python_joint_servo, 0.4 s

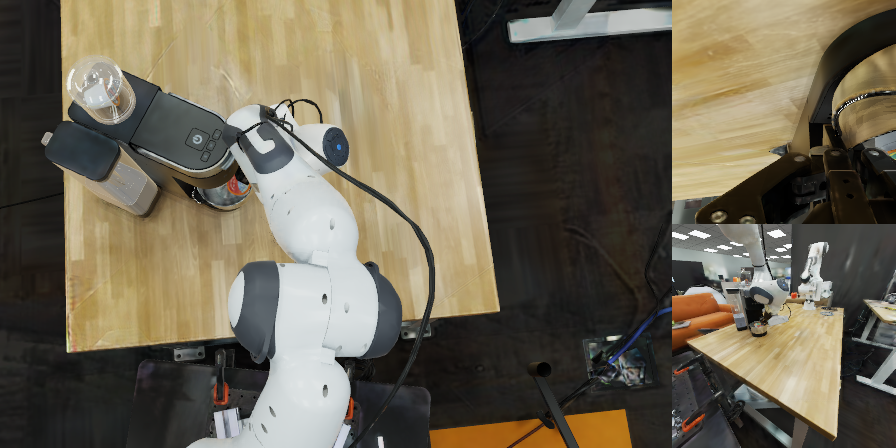R joints -22 44 29 -113 49 152 -123, 617 158 76, 14 64 -75, -97 22 1, 7. Camera 192 -96 1471, 21 2 -98, 10 -100 0
arm.servo_j([-0.389, 0.766, 0.513, -1.965, 0.851, 2.660, -2.149])
arm.gripper.move(0.007)

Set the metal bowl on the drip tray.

arm.servo_j([-0.389, 0.771, 0.512, -1.961, 0.850, 2.662, -2.156])
arm.gripper.move(0.030)
